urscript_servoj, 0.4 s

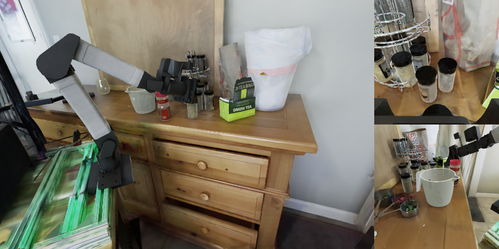R joints 8 76 41 12 -26 -10, 369 123 78, 75 56 -36, 59 -81 -2, 46. Camera 119 -593 355, 26 85 -46, 94 -33 -8
servoj([0.1467, 1.3236, 0.7074, 0.2023, -0.4571, -0.1744])
rq_move(98)

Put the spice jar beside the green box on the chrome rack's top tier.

servoj([0.1497, 1.3215, 0.7209, 0.1860, -0.4494, -0.1745])
rq_move(179)
